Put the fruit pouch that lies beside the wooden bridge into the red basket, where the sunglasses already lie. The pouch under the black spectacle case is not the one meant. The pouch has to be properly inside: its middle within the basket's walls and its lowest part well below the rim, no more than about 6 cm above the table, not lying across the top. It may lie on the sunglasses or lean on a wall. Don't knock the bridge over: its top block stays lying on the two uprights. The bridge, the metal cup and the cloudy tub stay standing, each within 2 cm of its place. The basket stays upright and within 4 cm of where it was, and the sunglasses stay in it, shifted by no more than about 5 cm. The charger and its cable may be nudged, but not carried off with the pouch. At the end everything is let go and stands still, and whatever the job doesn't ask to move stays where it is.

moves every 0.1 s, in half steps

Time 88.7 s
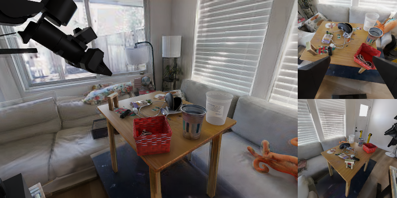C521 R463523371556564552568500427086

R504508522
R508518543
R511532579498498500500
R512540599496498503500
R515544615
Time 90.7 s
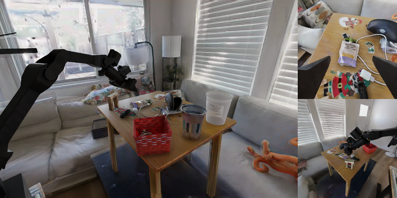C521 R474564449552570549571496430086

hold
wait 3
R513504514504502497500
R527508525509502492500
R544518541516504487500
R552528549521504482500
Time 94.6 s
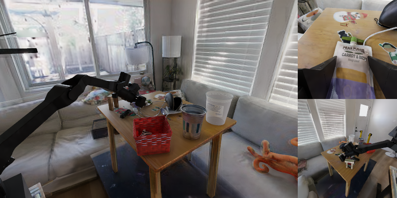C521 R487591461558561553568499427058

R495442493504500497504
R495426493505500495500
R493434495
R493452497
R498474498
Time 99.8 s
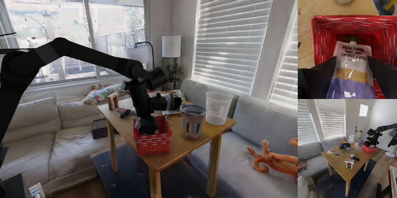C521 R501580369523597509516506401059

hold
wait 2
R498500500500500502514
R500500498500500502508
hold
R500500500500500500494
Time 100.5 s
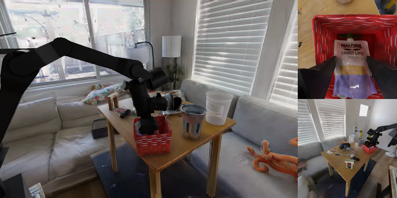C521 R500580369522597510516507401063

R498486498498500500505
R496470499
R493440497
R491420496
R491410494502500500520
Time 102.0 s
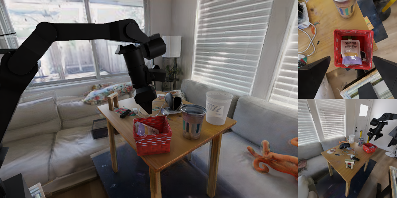C521 R499554368522597510516506401086

hold
hold
hold
hold
hold
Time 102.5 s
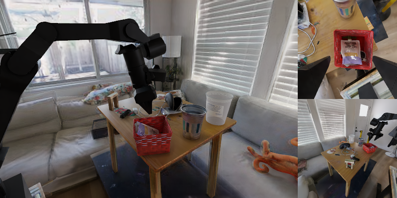C521 R499554368522597510516506401086

hold
hold
hold
hold
hold
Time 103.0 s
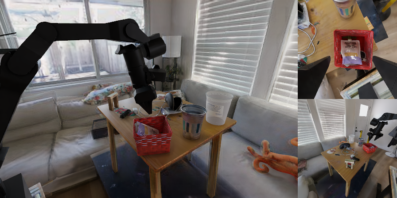C521 R499554368522597510516506401086

done
